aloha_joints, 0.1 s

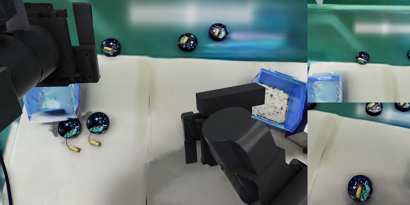R joints 40 69 41 -23 19 22, 246 -43 88, 67 14 -73, 20 -98 0, 72. L joints 1 72 71 -40 -1 0, 340 207 227, 75 2 -67, 3 -100 0, 74. Camera 156 68 537, 35 0 -94, 0 -100 0
[0.015, 1.265, 1.239, -0.700, -0.009, -0.006, 1.00, 0.706, 1.200, 0.710, -0.395, 0.331, 0.388, 0.98]

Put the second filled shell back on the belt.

[0.015, 1.265, 1.239, -0.700, -0.009, -0.006, 1.00, 0.701, 1.200, 0.680, -0.378, 0.322, 0.384, 1.00]
